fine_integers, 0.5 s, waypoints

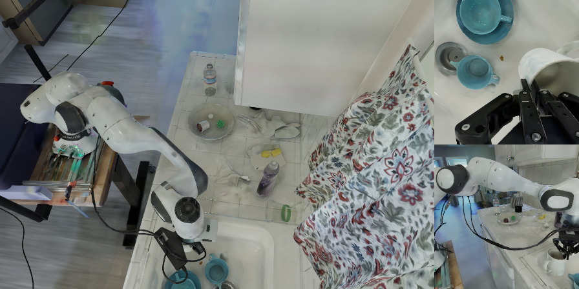R 579 -497 238, -4 -2 -100, -66 75 1, 7. Camera 683 -743 1308, -2 53 -84, 100 4 0
57927,-49749,23817,10969,-28976,152,744

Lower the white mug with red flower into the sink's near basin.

58726,-50302,11182,11433,-29241,-39,26
